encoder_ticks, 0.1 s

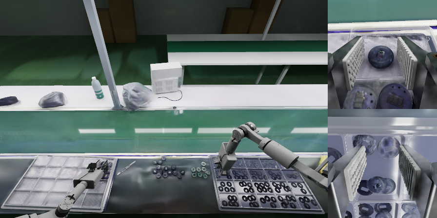R joints -69 80 69 -74 33 81 -60, 471 -301 34, 0 0 -100, 100 -1 0, 35. L joints 82 86 -41 -59 65 38 -119, 510 365 36, 83 -3 -55, -4 -100 0, 35. Torso joints 334. Base. Camera 59 1 875, 74 1 -68, 1 -100 0
1267,2955,2829,1208,2425,2968,1366,35,2982,3028,1584,1373,2788,2479,694,35,334,0,0,2048

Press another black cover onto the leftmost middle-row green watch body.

1267,2955,2829,1208,2425,2968,1366,35,2986,3025,1583,1356,2775,2479,713,35,334,0,0,2048
